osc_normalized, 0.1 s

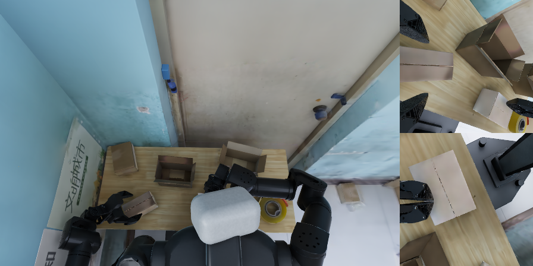R 262 15 112, -11 15 -98, 44 89 8, 0. L 226 346 118, 34 -56 -75, -86 -51 -1, 92. Camera 20 49 1310, 43 1 -90, 0 -100 -1

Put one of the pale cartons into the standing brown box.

[0.002, 0.002, 0.000, 0.000, 0.000, 0.000, 0.99, -0.006, -0.001, -0.006, 0.000, 0.000, 0.000, -1.00]
